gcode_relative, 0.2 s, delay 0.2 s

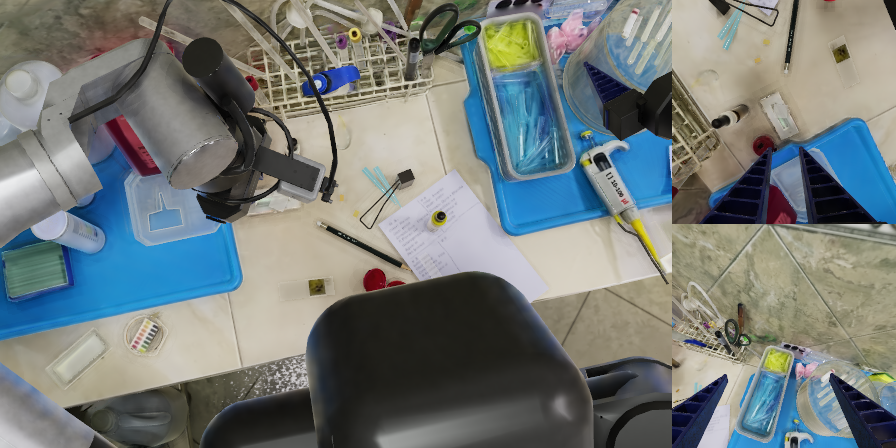R 344 -323 316, 81 20 -56, 27 -96 4, 103. L 332 85 118, -7 -19 -98, -87 50 -3, 29. Camera 123 28 950, 17 -4 -98, -21 -98 0

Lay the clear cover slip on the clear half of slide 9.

T2 G91 G1 X0.1 Y-3.4 Z-3.2 A0.8 B-0.1 C-1.7 S28.7
